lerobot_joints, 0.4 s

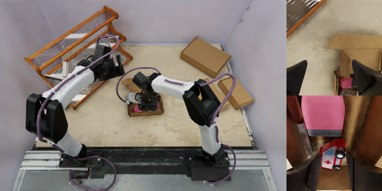R joints 45 120 87 -52 -5 -51, 284 -41 18, -2 11 -99, 99 11 0, 49. L joints -20 95 75 -31 -4 -31, 402 154 152, 62 -15 -77, 12 -95 28, 86. Camera -114 13 861, 48 -1 -88, 0 -100 1
{"right_j1.pos": 44.6, "right_j2.pos": 120.3, "right_j3.pos": 86.8, "right_j4.pos": -52.2, "right_j5.pos": -4.9, "right_j6.pos": -51.5, "right_grip.pos": 56, "left_j1.pos": -20.0, "left_j2.pos": 94.7, "left_j3.pos": 75.4, "left_j4.pos": -30.7, "left_j5.pos": -4.3, "left_j6.pos": -31.1, "left_grip.pos": 99}

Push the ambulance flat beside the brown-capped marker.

{"right_j1.pos": 44.4, "right_j2.pos": 118.8, "right_j3.pos": 88.2, "right_j4.pos": -54.4, "right_j5.pos": -5.2, "right_j6.pos": -51.1, "right_grip.pos": 56, "left_j1.pos": -20.0, "left_j2.pos": 94.7, "left_j3.pos": 75.4, "left_j4.pos": -30.7, "left_j5.pos": -4.3, "left_j6.pos": -31.1, "left_grip.pos": 99}
